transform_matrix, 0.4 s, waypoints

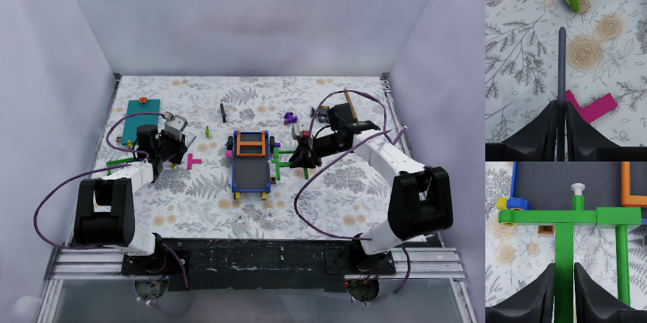R 269 -110 136, -1 87 -49, 100 2 2, 14. L 368 243 70, 75 -43 -51, -50 -87 0, 5. Camera -194 36 937, 50 1 -86, 0 -100 -1
right matrix: -0.025 1.000 -0.011 0.269 0.492 0.022 0.870 -0.110 0.870 0.016 -0.493 0.136; gripper: 0.014
left matrix: 0.442 -0.498 0.746 0.368 -0.259 -0.867 -0.425 0.243 0.859 -0.005 -0.512 0.070; gripper: 0.005

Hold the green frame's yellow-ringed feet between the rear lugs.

right matrix: -0.088 0.993 0.074 0.269 0.496 -0.021 0.868 -0.042 0.864 0.113 -0.491 0.128; gripper: 0.000
left matrix: 0.358 -0.730 0.583 0.324 -0.373 -0.684 -0.627 0.218 0.856 0.007 -0.517 0.074; gripper: 0.000
